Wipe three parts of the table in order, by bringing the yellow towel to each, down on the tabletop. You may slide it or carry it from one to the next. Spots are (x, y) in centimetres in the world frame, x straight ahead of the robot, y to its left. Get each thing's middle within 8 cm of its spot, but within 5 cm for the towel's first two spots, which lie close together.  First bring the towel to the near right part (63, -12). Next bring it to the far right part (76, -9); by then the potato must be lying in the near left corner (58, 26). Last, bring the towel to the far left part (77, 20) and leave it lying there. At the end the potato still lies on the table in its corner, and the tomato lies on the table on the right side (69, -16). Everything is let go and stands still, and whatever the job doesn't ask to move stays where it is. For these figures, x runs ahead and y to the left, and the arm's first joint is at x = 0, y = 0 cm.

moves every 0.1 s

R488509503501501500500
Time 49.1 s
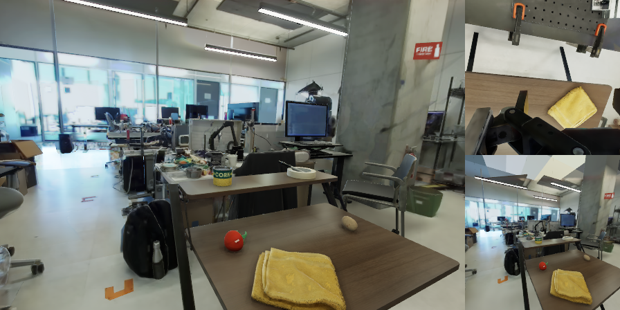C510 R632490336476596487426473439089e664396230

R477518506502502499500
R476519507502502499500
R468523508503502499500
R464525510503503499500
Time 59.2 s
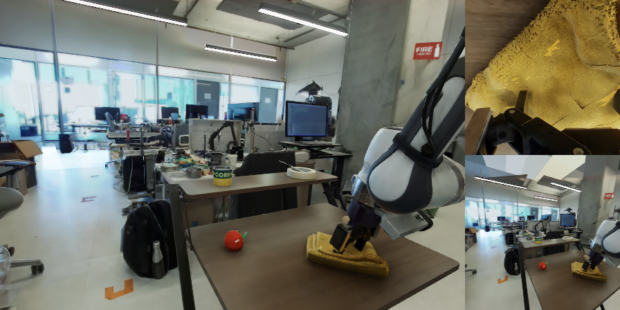C510 R580590387489597520412500452089e616441310

R507504489
R507504489
R507504489
R507504489
R506504489
R506504490
R506504490
R506504490
R506504490
R506504490
R506504490
R505504490
R505504490
R505504490
R505504490
R507489493497500499500
R508474495497502499500
R511454500497504499500
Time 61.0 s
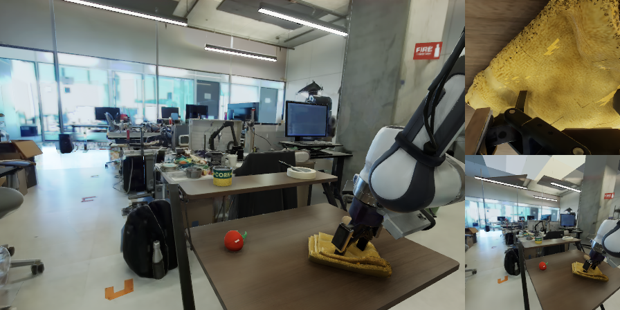C510 R581589387490597520412501453089e616439309

R512435506497506499500
R516427520497509500500
R519427529497511500500
R521445534497510500500
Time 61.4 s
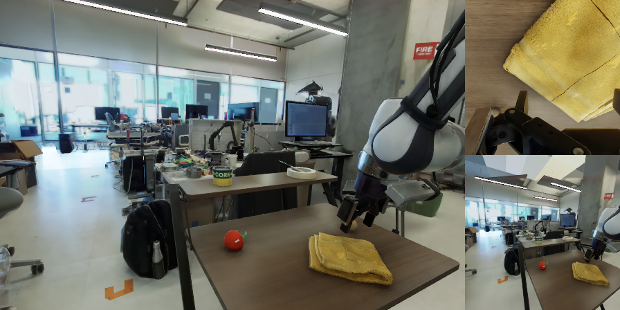C510 R587573394493598519409502458089e620430305

R520463538497509501500
R517479539497509501500
R516490542497508502500
R514496545497508502500
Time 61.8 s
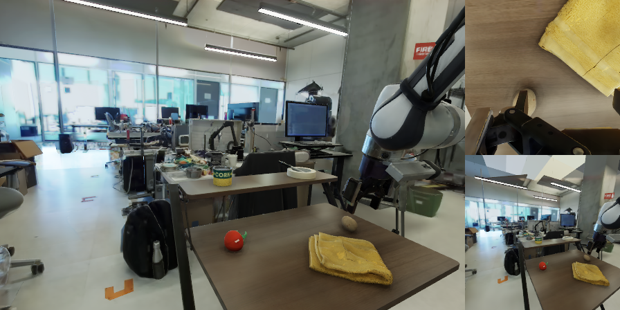C510 R596566404495598518407502464089e623429306

R512500547498508502500
R510506548498507502500
R508509546499506502500
R504510541499506502500
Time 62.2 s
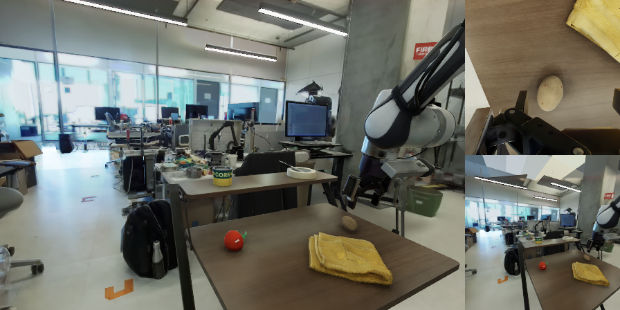C510 R602568415497598517405503469089e625436311

R502509536499505502500
R497505528499504503500
R495504524499504503500
R494503520499504503500
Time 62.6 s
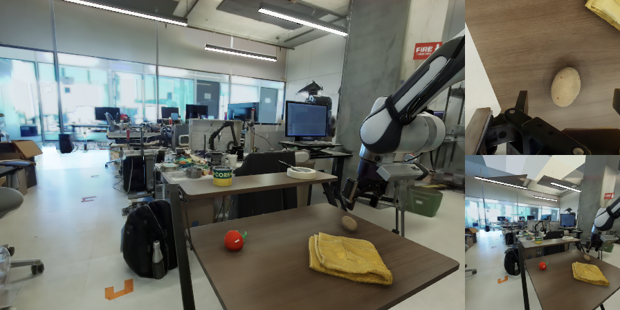C510 R605571421498598517404503472089e626442315

R493503518499503503500
R494502517499503503500
R494501516499503503500
R494501515499503503500
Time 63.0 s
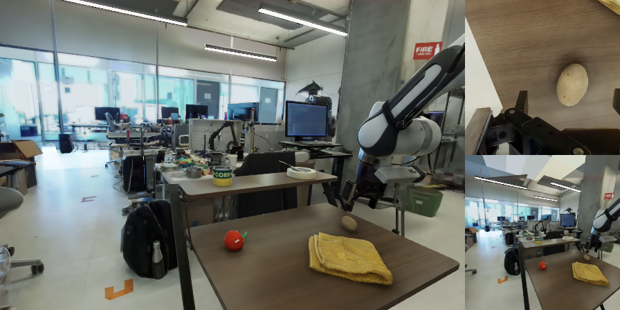C510 R606574424498598517404503473089e626446316

R494500514499503503500
R493500513499503503500
R492498511499503503500
R491496510499503503500
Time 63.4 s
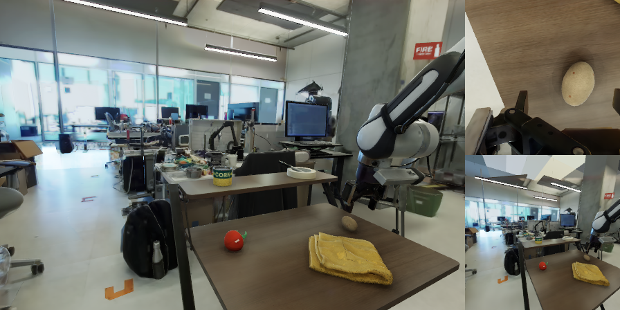C510 R607576425498599517404503473089e626448317

R490494508499503503500
R490493507499503503500
R490493507499503503500
R491493506499502502500
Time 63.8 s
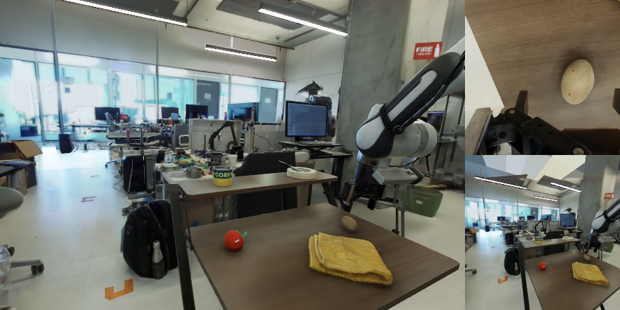C510 R607575426497599517403502475089e626449317

R492494505
R494497504
R495499502
R498501500
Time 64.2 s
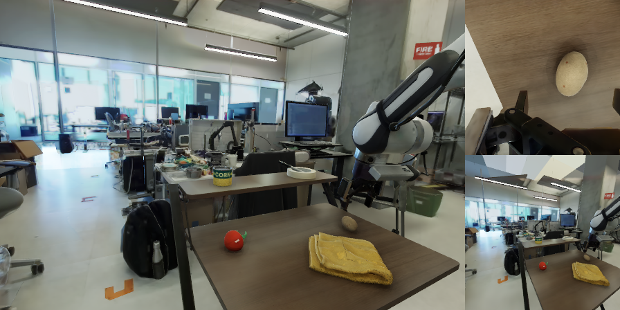C510 R605574428496599516403500475089e626450318

hold
hold
hold
hold
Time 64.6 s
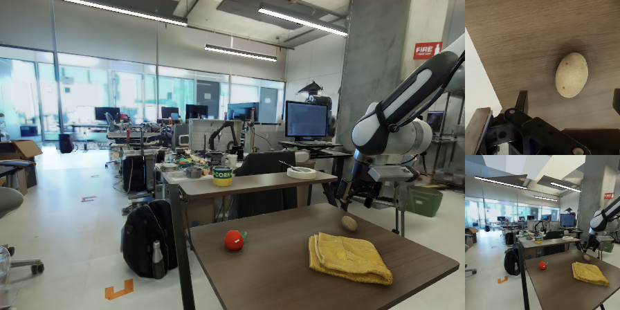C510 R605574427496599516403501475089e626450318

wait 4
R496510499499500500500
R493518499
R492521500
R493524502
